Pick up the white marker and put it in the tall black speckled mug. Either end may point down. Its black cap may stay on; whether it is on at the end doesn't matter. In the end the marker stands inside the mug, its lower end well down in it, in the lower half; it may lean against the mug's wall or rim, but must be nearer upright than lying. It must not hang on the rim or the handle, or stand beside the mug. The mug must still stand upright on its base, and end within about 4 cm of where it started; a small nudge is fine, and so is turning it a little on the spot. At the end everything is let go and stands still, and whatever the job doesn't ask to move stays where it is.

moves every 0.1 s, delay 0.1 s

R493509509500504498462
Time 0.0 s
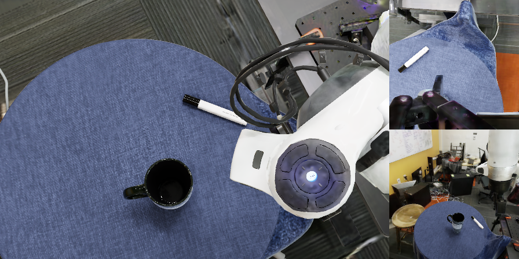C577 R539727289514597518549509413087e612621356

R485518518500507496462
R484519519499508496464
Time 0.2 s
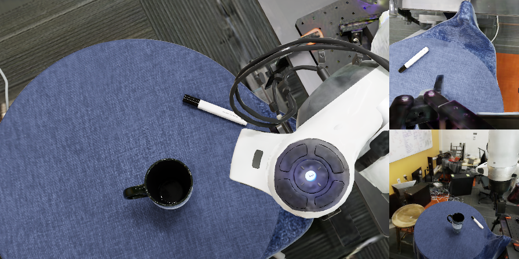C577 R539727290515597518549509413080e611621355

R478524522499510495474
R477527523499510494483
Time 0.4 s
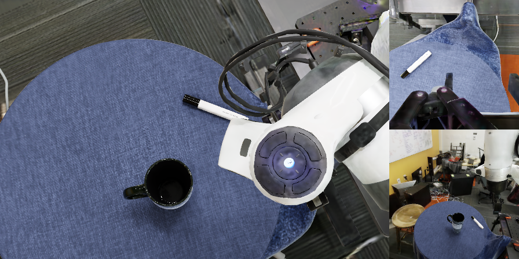C577 R537730293518597517544508411061e609621355

R475530526498510493492
R480524519498508495500
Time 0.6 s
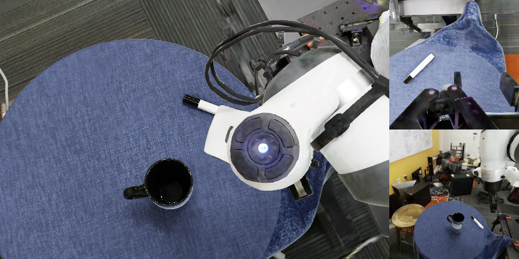C577 R533735298522596516538506408049e605620353

R479525519498508495500
R479527519498508495500
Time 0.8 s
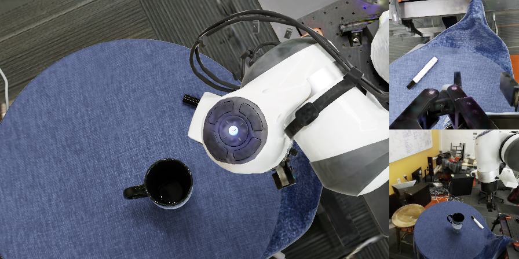C577 R530738301525596515535505407049e602620352

R477530522498509494500
R480524517498507495500
